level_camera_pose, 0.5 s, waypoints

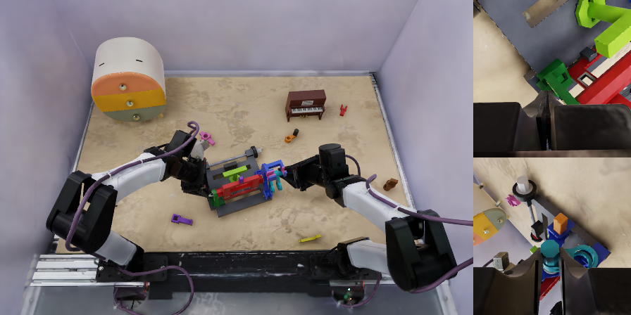R 154 881 440, -47 69 56, 24 70 -67, 18. L -85 908 381, 51 85 12, 86 -50 -10, 0. Camera 966, 0 87 49, 100 0 0
R538720360453569556524570433018 L479727345551585512586450490000

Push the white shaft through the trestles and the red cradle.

R538720360453569556524570433000 L477727344550586511587451491000
